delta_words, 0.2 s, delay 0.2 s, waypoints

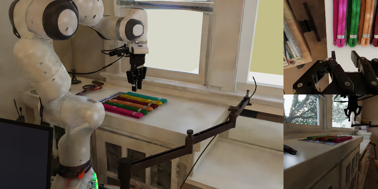R -20 364 1192, -2 100 1, 52 0 85, 40. Camera 513, 0 32 95, 100 -1 0

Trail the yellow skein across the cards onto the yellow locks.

R left 3 up 4 near 14 tipnear 1 cw 1 tipright 1 open 1
